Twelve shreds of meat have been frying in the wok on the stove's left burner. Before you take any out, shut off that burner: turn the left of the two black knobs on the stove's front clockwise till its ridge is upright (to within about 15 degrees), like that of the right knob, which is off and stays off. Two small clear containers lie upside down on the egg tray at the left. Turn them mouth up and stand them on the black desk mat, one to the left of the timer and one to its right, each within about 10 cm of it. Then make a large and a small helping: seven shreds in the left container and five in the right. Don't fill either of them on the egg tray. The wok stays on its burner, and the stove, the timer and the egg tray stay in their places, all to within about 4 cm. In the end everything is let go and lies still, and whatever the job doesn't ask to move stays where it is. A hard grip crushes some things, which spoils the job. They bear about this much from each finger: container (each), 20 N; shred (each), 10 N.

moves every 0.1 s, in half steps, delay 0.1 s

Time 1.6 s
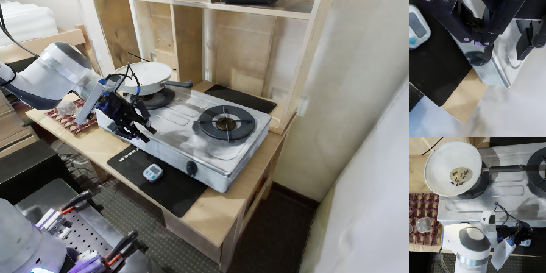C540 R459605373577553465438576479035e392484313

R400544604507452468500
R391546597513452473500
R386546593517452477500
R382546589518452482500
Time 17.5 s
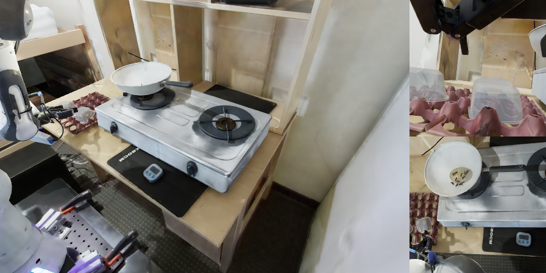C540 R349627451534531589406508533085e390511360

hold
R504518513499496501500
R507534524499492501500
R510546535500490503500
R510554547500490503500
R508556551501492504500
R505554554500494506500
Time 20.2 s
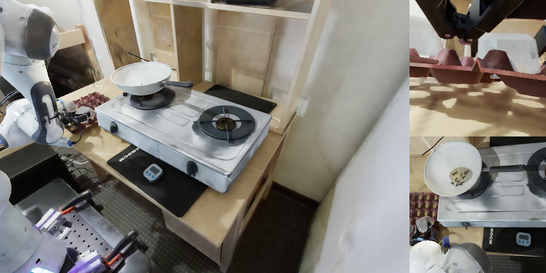C540 R353642461528532590404507527065e394523368

R492464494
R489444491
R492424489
R496408484
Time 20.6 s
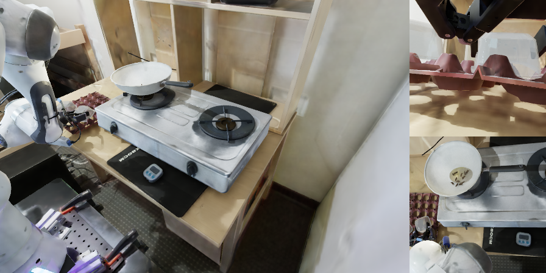C540 R352640462528532591404506527065e395522368

R502406479
R504412476
R509426475
R510438476496500496500
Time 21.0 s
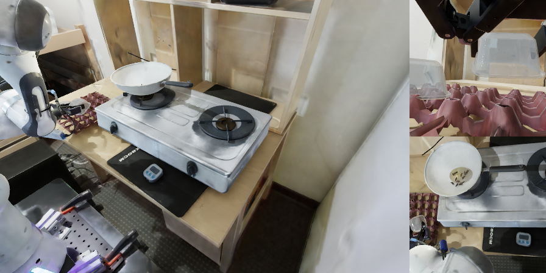C540 R350630462528530591404504528065e395516364

R509454477496500496500
R507466479496500496500
R506476480496500496500
R506480483496500496500
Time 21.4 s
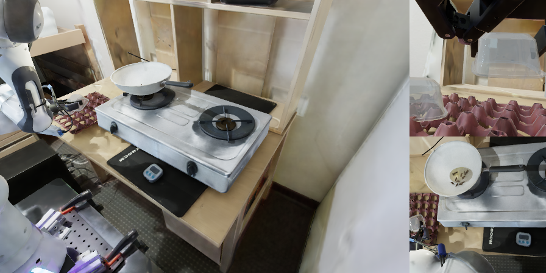C540 R351625461528530591404504528065e395512360

R507484484496500496500
R506482486
R506482486
R504482487
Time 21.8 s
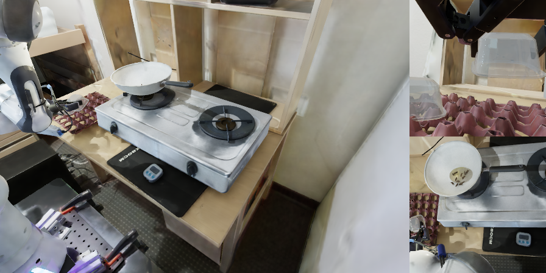C540 R351625460529530591404505528065e395511360

R503486492
R503492494
hold
hold
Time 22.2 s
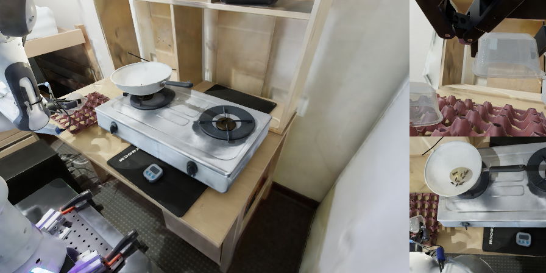C540 R352622459529531591404507528065e395509357

R499506501
R497506503
R499504504
R499504504
R499504504
R499504504
R499504504
R499504504
R499504504
R499504504
R497504503
R499504501
hold
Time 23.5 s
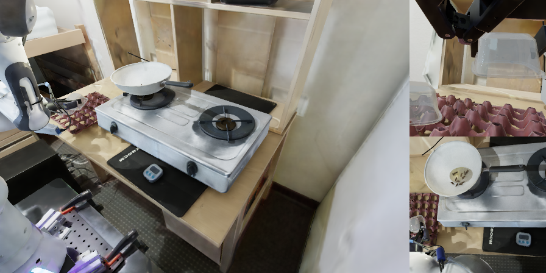C540 R352622459529531590404507528065e395509357

hold
hold
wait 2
R518484487493498484500
R537472475486498469500
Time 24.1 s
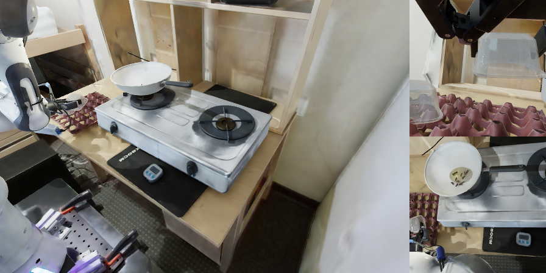C540 R352623459529532590404507528065e395509357

R557460461478496455500
R568446449473496448500
R574438441472494443500
R577434435471494442500
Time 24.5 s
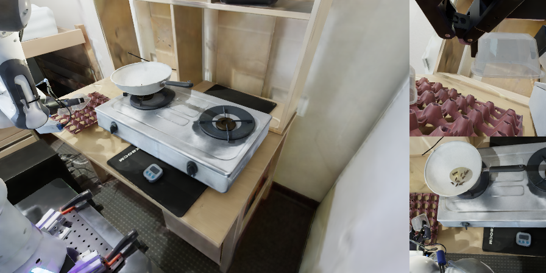C540 R358621456535535587408529525065e395505354

R575436431471494442500
R577438430469494440500
R577442430469492440500
R577446430468492442500
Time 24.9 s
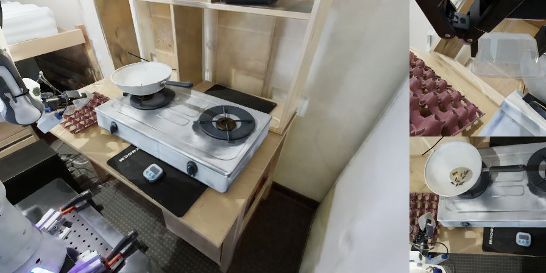C540 R368614449543537582420557516065e393497344

R578450428469494443500
R578452428468494445500
R578456428466494443500
R578460428465494445500
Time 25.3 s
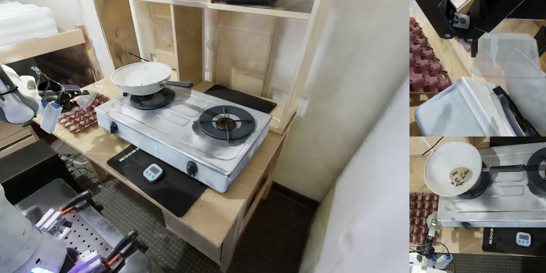C540 R377609442551537578439579502065e390491334

R578466428463494446500
R578470428463496446500
R577478427462496447500
R575482428462496447500
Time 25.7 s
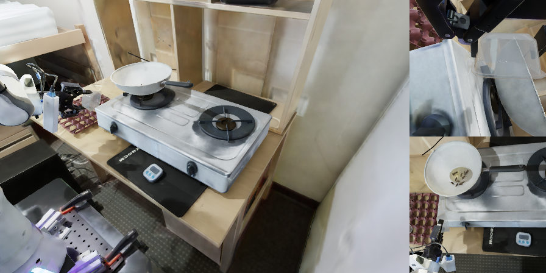C540 R387607433558537572462591484065e388488325

R575488428461496449500
R575492428459496450500
R577496427459496450500
R574500427459498450500
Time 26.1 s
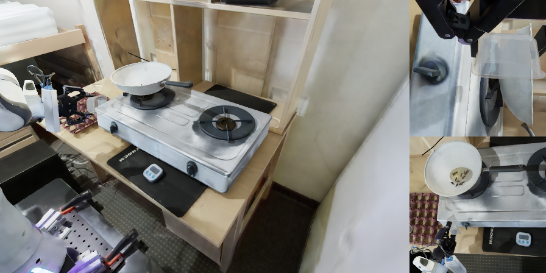C540 R396608424565537567486592463065e386486321

R575502425459498450500
R574506427459498450500
R574510427458498452500
R574514427458498452500
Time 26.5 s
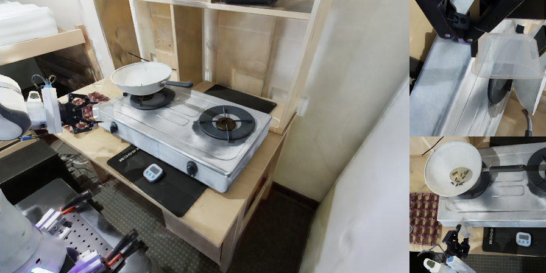C540 R405611415571535561509582443065e386486319

R571520427456500453500
R568526427455500455500
R565536427454502456500
R564540428452502457500
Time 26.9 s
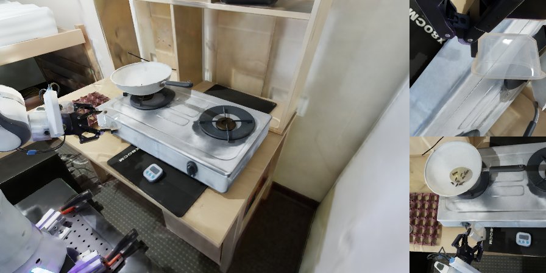C540 R413614405577531555527562427065e387486321

R563546427451502459500
R561550428451502459500
R561552428451502459500
R560554430451500459500
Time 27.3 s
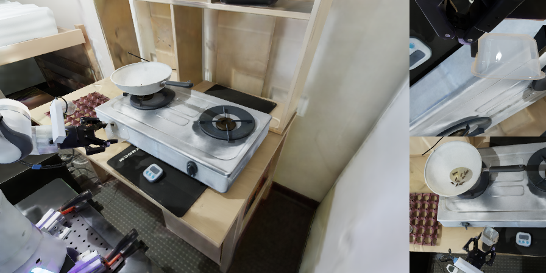C540 R422621395583528548538535414065e391489330

R554560441455500463500
R550564454462498467500
R540568475473496476500e528574605
R535572493483496483500e525580602
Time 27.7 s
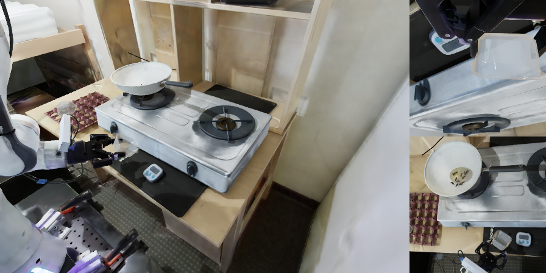C540 R430629385588524541541508409065e397496343

R530570507492496489500
R527568516497496492500
R523558517501498493500
R518550516504498496500
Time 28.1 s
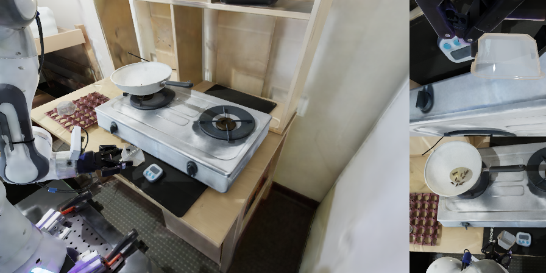C540 R434638384589523540541499409065e400505353

R510542513507498496500
R503534511508496497500
R494524506508496497500
R486516503510496499500
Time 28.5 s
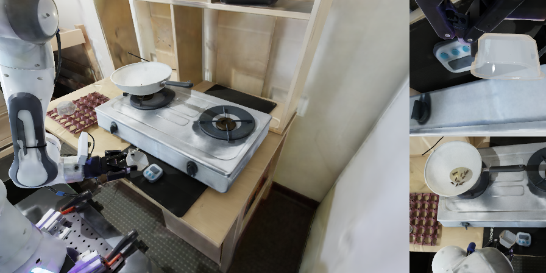C540 R436646385589523539541496409065e403513361

R480512500508496500500
R480506497510496499500
R483500497510498499500
R484496496511498497500
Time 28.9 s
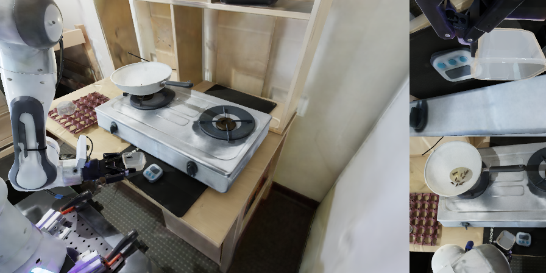C540 R433649385589524540542496409065e402516363

R490494496511500497500
R494490497510500496500
R497490497508502497500
R499488499508502497500
